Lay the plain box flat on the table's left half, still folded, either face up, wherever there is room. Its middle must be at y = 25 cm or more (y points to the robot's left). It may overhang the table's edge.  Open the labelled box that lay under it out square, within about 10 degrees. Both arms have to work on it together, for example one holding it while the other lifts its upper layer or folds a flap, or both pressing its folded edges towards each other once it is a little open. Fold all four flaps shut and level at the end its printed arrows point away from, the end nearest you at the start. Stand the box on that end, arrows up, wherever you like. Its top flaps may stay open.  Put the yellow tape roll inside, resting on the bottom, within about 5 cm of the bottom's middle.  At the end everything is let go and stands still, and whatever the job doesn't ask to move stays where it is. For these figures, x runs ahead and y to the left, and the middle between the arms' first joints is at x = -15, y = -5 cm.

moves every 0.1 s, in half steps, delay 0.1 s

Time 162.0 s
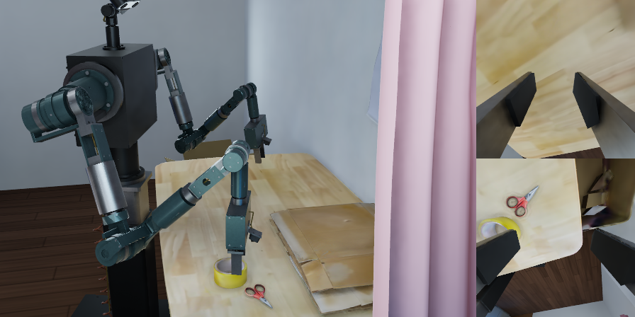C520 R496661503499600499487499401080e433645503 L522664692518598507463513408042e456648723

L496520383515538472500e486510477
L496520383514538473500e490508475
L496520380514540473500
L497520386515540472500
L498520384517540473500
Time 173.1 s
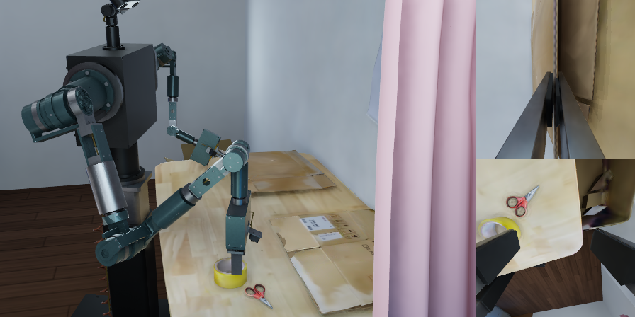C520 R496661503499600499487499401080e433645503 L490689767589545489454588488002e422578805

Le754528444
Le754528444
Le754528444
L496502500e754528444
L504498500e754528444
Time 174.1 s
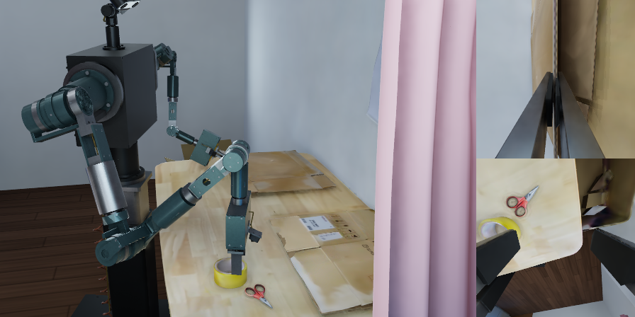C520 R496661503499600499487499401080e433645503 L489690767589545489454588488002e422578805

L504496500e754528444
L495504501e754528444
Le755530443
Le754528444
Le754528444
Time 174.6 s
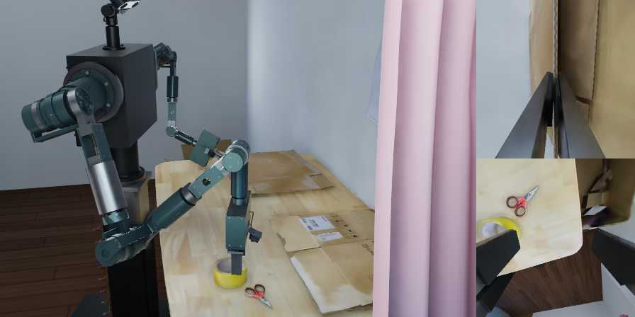C520 R496661503499600499487499401080e433645503 L490689767589544489455588488002e422578805

Le754528444
L504496500e754528444
L496502500e754528444
Le757530444
Le754528444
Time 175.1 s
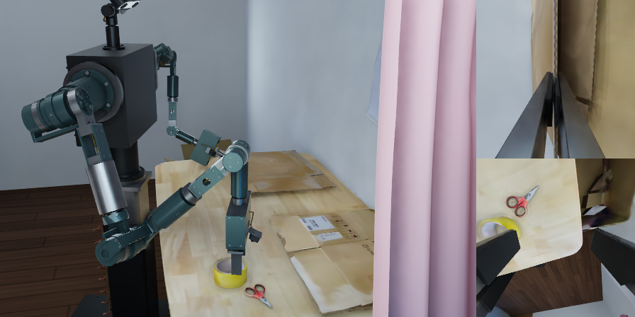C520 R496661503499600499487499401080e433645503 L489690767588545489454588488002e422578805

L505496499e754528444
Le754528444
L504498500e755528443
Le754530444
L503498502e754528444
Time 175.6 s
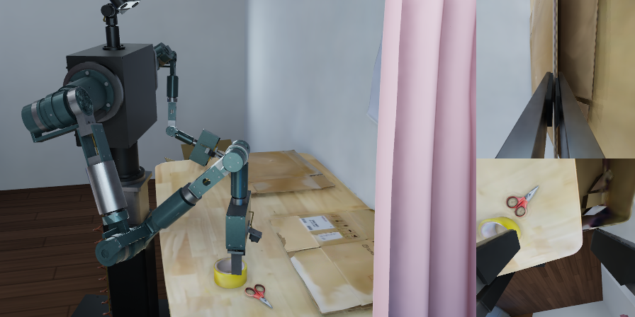C520 R496661503499600499487499401080e433645503 L490689767589545489454588488002e422578805

Le754528444
Le755530443
L494504499e754530444
Le754528444
Le754530444
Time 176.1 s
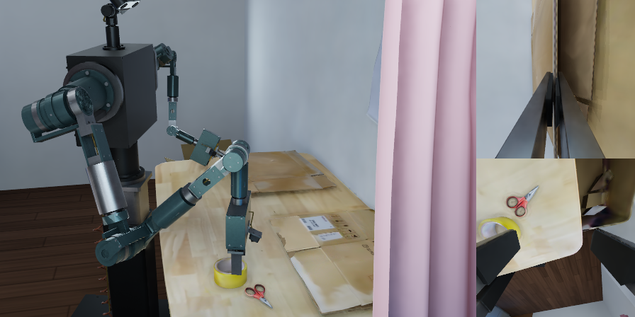C520 R496661503499600499487499401080e433645503 L490689767589545489454588488002e422578805

Le754528444
Le754530444
L506498501e755528443
Le754530444
Le754528444
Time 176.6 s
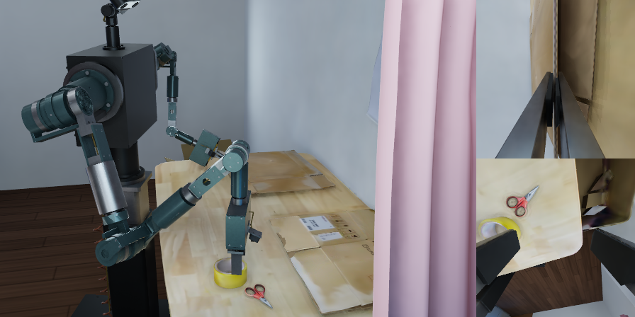C520 R496661503499600499487499401080e433645503 L490689767589545489454588488002e422578805

Le754528444
Le754528444
L496502500e754528444
L505498499e755528443
L497502501e754528444
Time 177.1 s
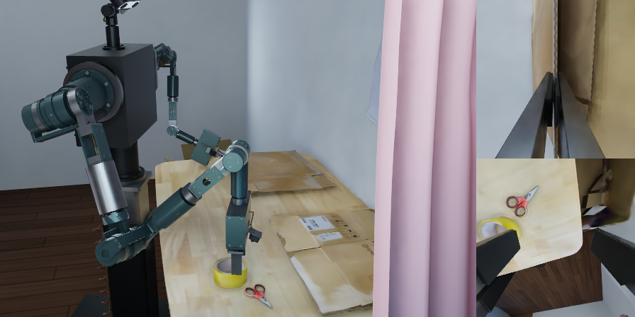C520 R496661503499600499487499401080e433645503 L489690767589545489454588488002e422578805

Le754528444
L497502498e754528444
Le754528444
Le754528444
L507496500e754528444
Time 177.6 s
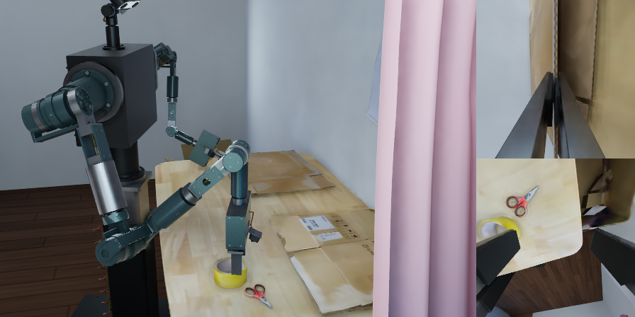C520 R496661503499600499487499401080e433645503 L490689767589545489454588488002e422578805

L497500501e754528444
Le754528444
Le754528444
L506496501e754528444
L496502500e754528444
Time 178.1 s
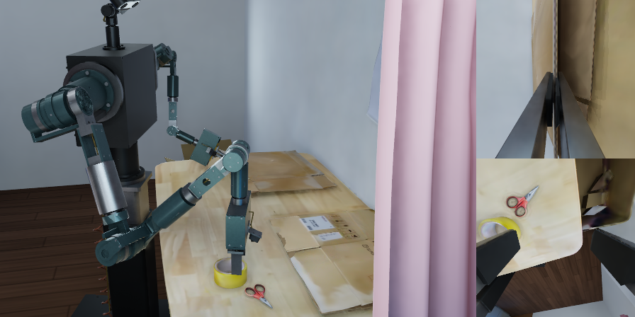C520 R496661503499600499487499401080e433645503 L490689767589545489454588488002e422578805

Le754528444
L496504500e754528444
L504496500e754528444
L495502501e754528444
R500500500500500500480 L504498500501500498531
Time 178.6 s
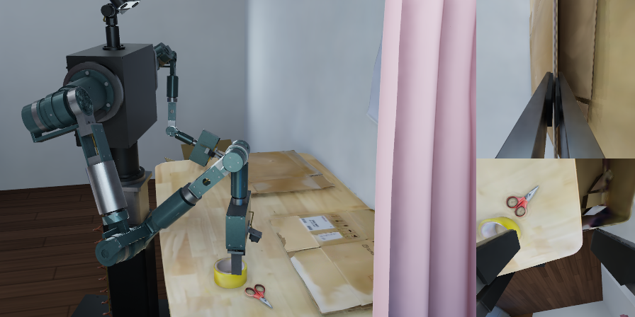C520 R496661503499600499487499401080e433645503 L490689767589545489454588488002e422578805

R500500500500500500480 L501500498501500498531
R500500500500500500493 L498502499500500500514
hold
hold
hold
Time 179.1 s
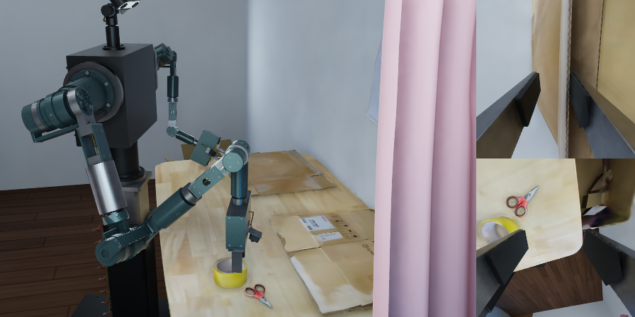C520 R496661503499600499487499401061e433645503 L490689767589544489455588488032e422577805

L480492495499502502500
L460484489498504503500
L462474486
L472466485500500504500
L511466481
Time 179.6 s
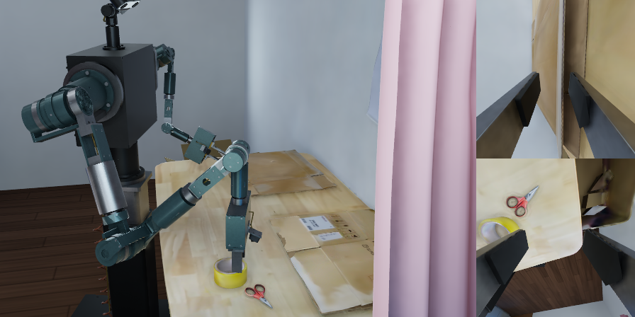C520 R496661503499600499487499401061e433645503 L484685764588546487453587487032e420574806

L546468482
L558498482
Re497498486 L554530477
Re497498486 L537546471
L522550469
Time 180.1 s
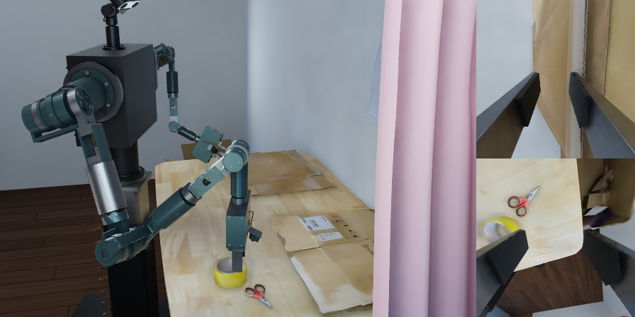C520 R496661504499600499487499401061e433645503 L493685759588547488452587488032e421575806

L513532463
L510510461
R509502515498488499500 L512484446
R519504530498478496500 L515464425
R529504548494466494500 L525466424500504493500
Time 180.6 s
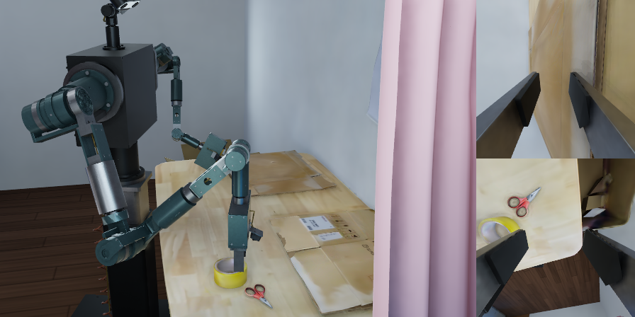C520 R498662505500600498492498400061e433644502 L497688747587547488451587488032e427585804

R535506559494458494500 L532476435503506488500
R535506561494456494500e516486496 L539476416502508485500e552546480
R535506561493456493500e518486494 L546472394502512482500e567558471
R535504559493458493500 L537478378502508485500
R535504561494458494500 L517488365502504489500
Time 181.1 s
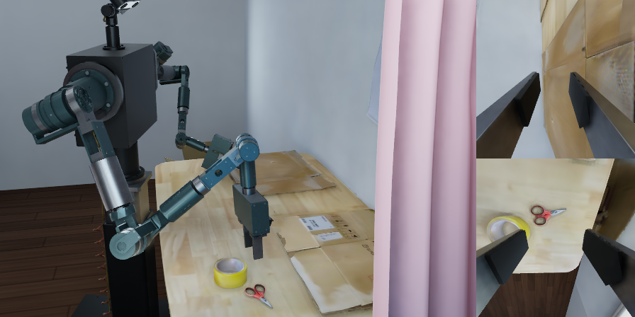C520 R508663521508599494531492405061e437642503 L507681724592536483463593494032e438597798

R537506562494456494500 L507498359499502495500
R535506561494456494500 L506500360498502496500
R535504561494458494500 L509500358498502499500
R535504561494458494500 L516500362498500503500
R536506564493456493500 L523498359496502507500e571554388
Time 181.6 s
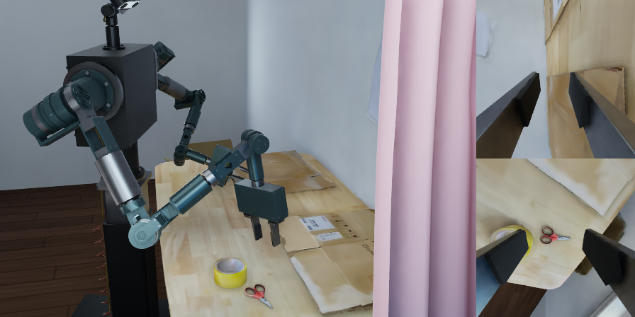C520 R519665539518598494569483429061e443638506 L511680684593533482465594495032e458620773

R535506561493458493500 L523500359498502508500e569540383
R533506560494458494500 L531496364498502508500
R535506559494456494500 L535498367494500513500
R535512559493456496500 L540500372494500517500
R536518557493458496500 L546504383494500522500
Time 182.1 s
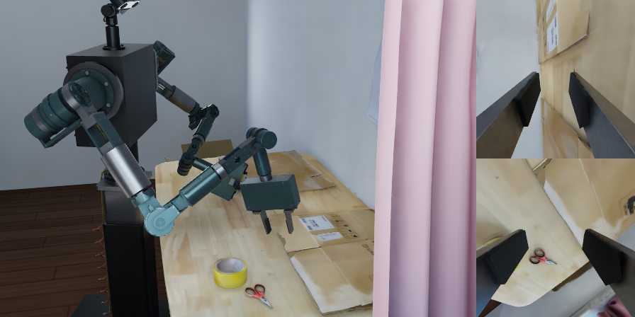C520 R528666554526596496589475461061e448634510 L519681653589542482456589493032e472629747

R535530554494458494500 L552506389493500526500e551476409
R534540549495458492500 L554510392494500529500e553464410
R532556543494458494500 L559504388493500526500
R533566539491458495500 L556504389492500528500
R524556529495468497500 L543506418495500523500
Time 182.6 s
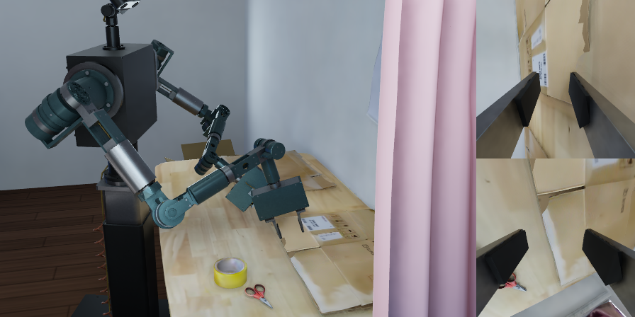C520 R539679569533594503594467506061e451632513 L534686621572566479431572489032e483623723

R516540519497478498500 L529502441496500514500
R508520510498490499500 L514500466498500508500e512482470
R499504502 L506498494e508488491
hold
hold
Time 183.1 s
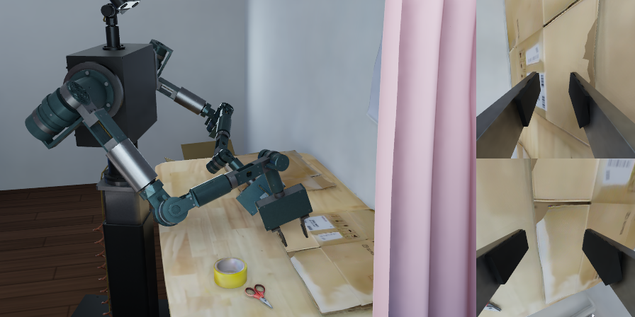C520 R542684572533594506593466516061e451632514 L538686613568570477427567488032e486619713

hold
R502510485 L500510500
R506516471 L502520501
R509524454 L503526502
R513528445 L503526502
R514530443 L504526500
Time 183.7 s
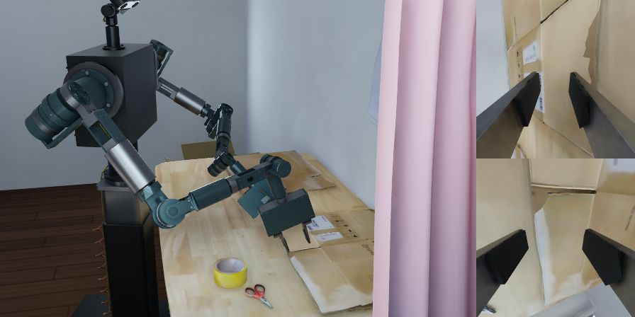C520 R543687566534594506593466517061e451632512 L540689613568570477427567488032e485620713

R514528443 L503526499
R512528442 L500520500
R512528442 L500514500
R507526465 L500510500
R501524487 L498510499
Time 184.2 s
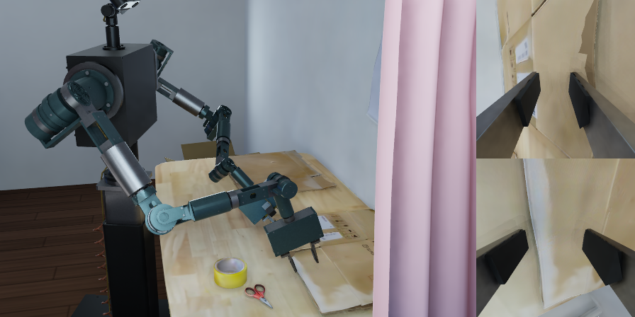C520 R547695551534594505593466516061e448633505 L540694613568570477427567488032e484622712

R500518496 L498508499
R500512500 L500506500
R500506500 L500504500
hold
L497504501
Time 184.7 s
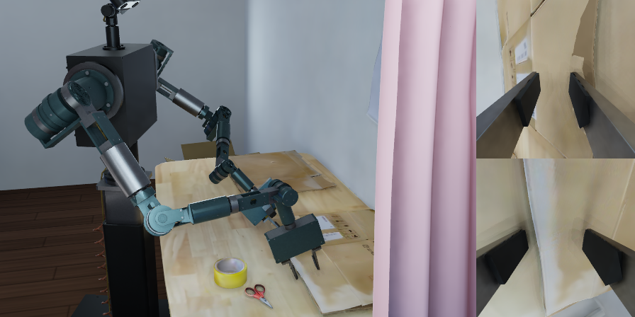C520 R547698550533594505593466516061e448633505 L541695613569569477428568488032e484622712

hold
L497506501
L498508499
L500506500
L497504501
L496504500
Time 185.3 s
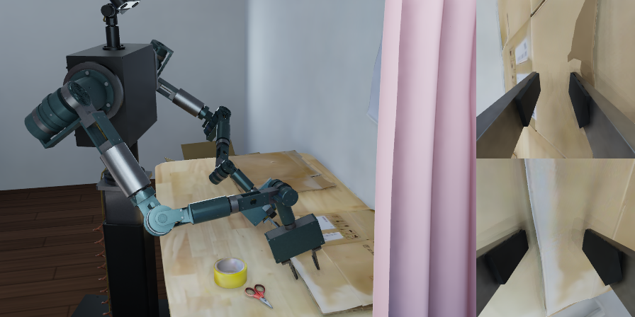C520 R547698550533594505593466516061e448633505 L541695612569569477428568489032e483622711

L497504501
L497504501
L497504501
L497504501
L497504501
L497504501
L497504501
L497504498
L497504498
L497504501
R502496501 L497504501
R504492500 L497504501
R511494502 L497504501
R512500503 L497504501
R508504502 L497504501
R502504501 L497504501
L497504501
L497504501
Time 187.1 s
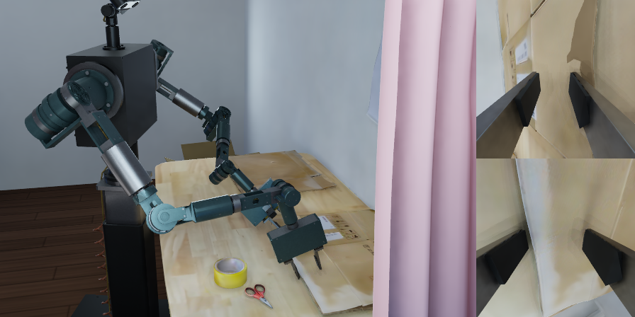C520 R549698550533594506593467516061e449632506 L541695612569569477428568489032e483622711

L497504501
L497504501
L497504501
L496504500
L497504501
L497504501
L496504500
L497504501
L497504501
L497504501
L497504501
R502500501501498498495 L496504500
R500500500501498498495 L497504501
R498502499500500500495
R502500501500500500495 L497504501
R500500500500500500495 L497504501
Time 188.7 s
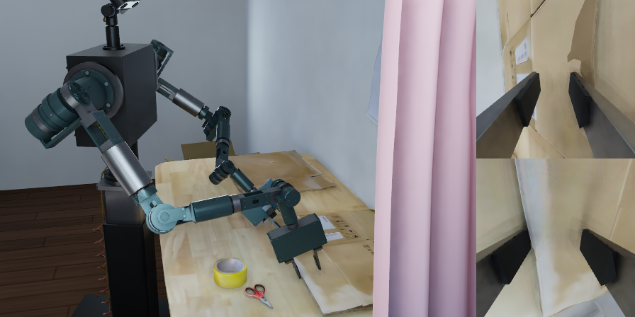C520 R549698550533594506593466517054e449633506 L541695612569569477428568489032e483622711

R502500501500500500495 L497504501
R500500500500500500495 L497504501
R500500500500500500495 L496504500
R500500500500500500495 L496504500
R501500498500500500495 L497504501
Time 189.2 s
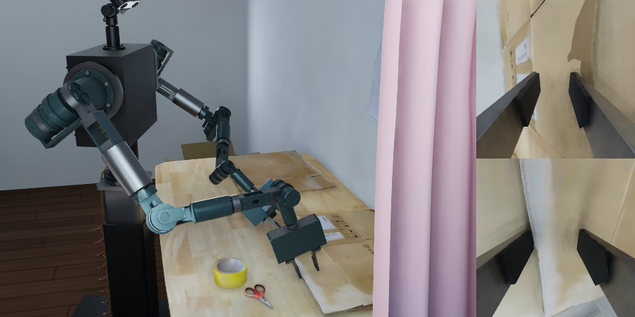C520 R549698550533594506593467517048e449633506 L541695612569569477428569488032e483622711

R501500498500500500495 L497504501
R500500500500500500495 L497504501
R500500500500500500495 L497504501
R500500500500500500495 L497504501
R500500500500500500495 L497504501
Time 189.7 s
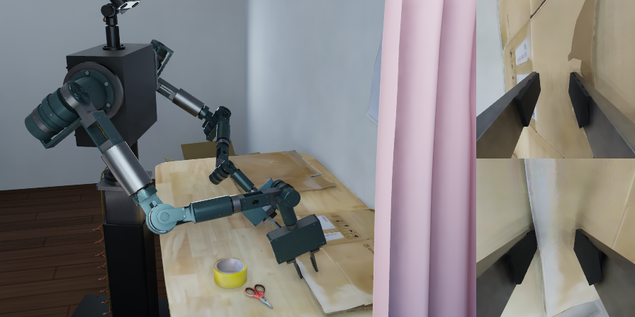C520 R549699550533594506593467517041e449633506 L541695612569568477428569488032e483622711

R500500500500500500495 L496504500
R500500500500500500495 L496504500
R500500500500500500495 L497504501
R500500500500500500495 L497504501
L496504500
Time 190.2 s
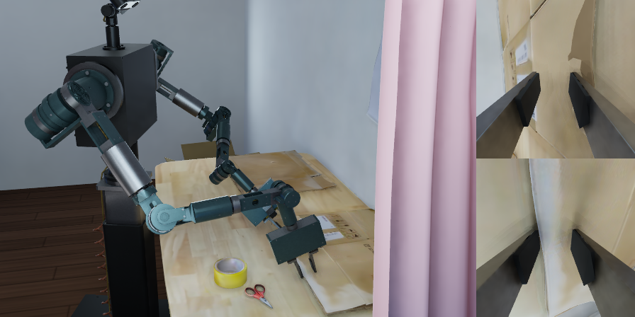C520 R548699550532594506593467517033e449633506 L541695612569568477428569488032e483622711

L497504501
L497504501
L496504500
L496504500
L497504501
R502498501 L497504501
L497504501
R500496500 L497504501
R500494500 L496504500
R500494500 L496504500
R502496501 L496504500
R503494499 L497504501
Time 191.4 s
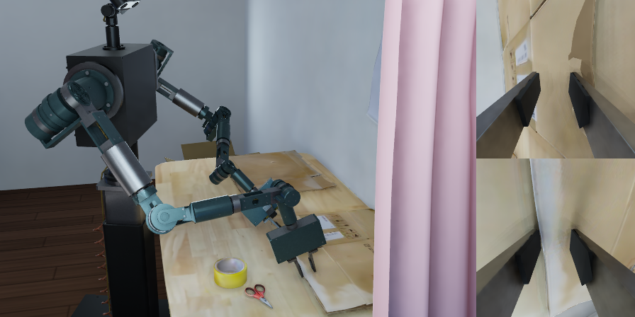C520 R548698550532595506593467517032e449632506 L541695612569568477428569488032e483622711

R501492498 L497504501
R500492500 L497504501
R502490501 L496504500
R502488501 L496504500
R503486499 L497504501
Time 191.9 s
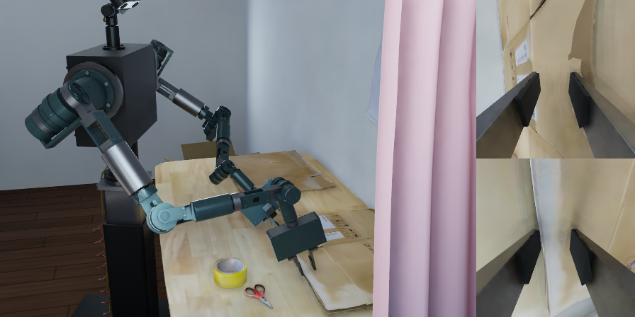C520 R548697550532595506593468517032e449632506 L541695612569569477428569488032e483622711

R503482499 L497504501
R504480500 L496504500
R504480500 L496504500
R502478501 L497504501
R502486501 L496504502
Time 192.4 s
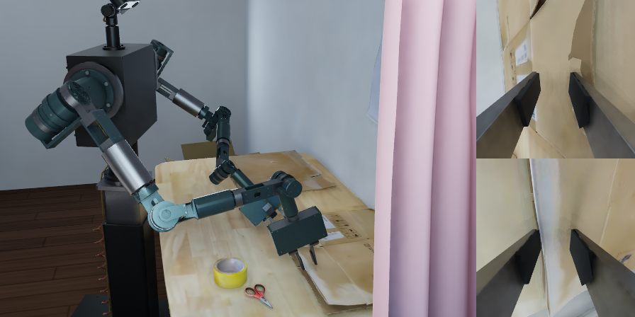C520 R549692550532595506593468517032e450631506 L541695612569569477428569488032e483622711

R503496499 L496504502
L497504501
L497504501
L497504501
L496504500
L496504500
L497504501
L497504501
L497504501
L497504501
L497504501
L497504501
R503498499502498492528 L496506500
R507496497502494485528 L496504500
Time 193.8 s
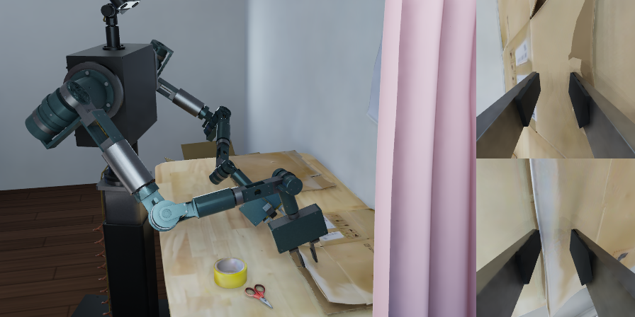C520 R550690551534594506592465518042e450631505 L541695612569569477428569488032e484622711

R508506495504496479509 L496486500499496502500
R506522494505500477500 L495472497
R516516493504500479500 L483460494500498488500
R529502492504500482500 L470452496502500478500
R528494477505500477500 L453466497504504470500
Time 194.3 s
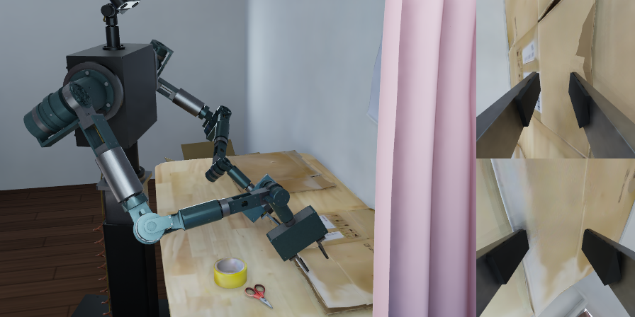C520 R556690550554584512582445516060e441636498 L537688613574564479433573487032e483623710

R528488461506500471500 L441474497503506460500
R521490447506500475500 L437480499504506458500
R514490438503500480500 L439482500506506459500e482516468
R510494450502500485500 L450486498505506468500e488508469
R506496464502500489500 L464492497505504477500
